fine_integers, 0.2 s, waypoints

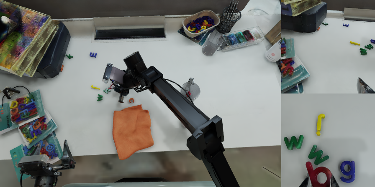R 480 99 52, 17 67 -72, 97 -25 0, 23. L 241 306 117, 98 3 -20, 3 -100 3, 88. Camera 158 11 755, 37 -3 -93, -6 -100 0
47982,9938,5173,-20218,-15627,-8131,2335,24083,30604,11667,24341,709,19844,8780

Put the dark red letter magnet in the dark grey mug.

46730,6009,7173,-21056,-15821,-7437,1656,24085,30602,11696,24330,713,19852,8780
